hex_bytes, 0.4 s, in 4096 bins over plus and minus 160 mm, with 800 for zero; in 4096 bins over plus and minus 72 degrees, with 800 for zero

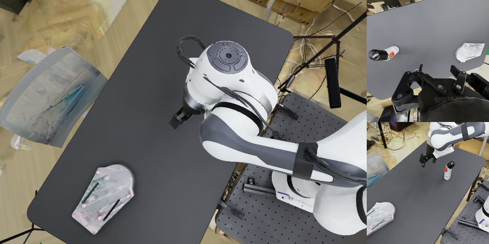R 12 683 170, -18 98 -5, -69 -16 -70, 87. Camera 973, 0 98 21, 100 0 0

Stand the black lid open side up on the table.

7D36DF8BA92F73D93C006
